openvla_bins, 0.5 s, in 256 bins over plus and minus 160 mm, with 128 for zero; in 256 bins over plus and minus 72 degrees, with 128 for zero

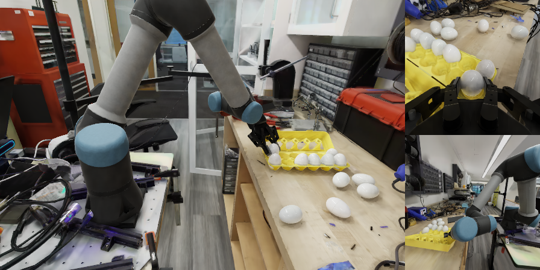R 266 55 810, 40 87 -29, -84 22 -49, 42. Camera 455, 2 -90 -44

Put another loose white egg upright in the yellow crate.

128 128 128 128 128 128 158
